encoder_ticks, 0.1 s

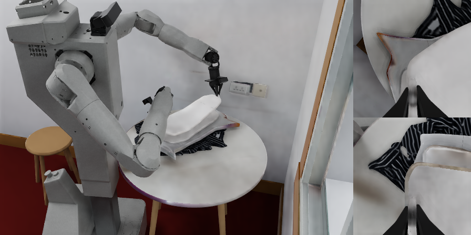R joints -52 -25 84 115 15 -34 81, 287 120 196, -27 23 -93, 62 79 1, 9. L joints 72 72 -94 -86 39 30 47, 597 435 199, 20 -31 -93, -85 -53 0, 9. Camera 554 -1477 1336, -8 82 -56, 100 10 0
1460,1760,3000,3359,2214,1666,2968,9,2873,2870,978,1066,2488,2394,2581,9

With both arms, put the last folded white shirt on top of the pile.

1488,1849,3044,3278,2245,1639,2923,0,2801,2860,1002,1127,2465,2346,2571,0
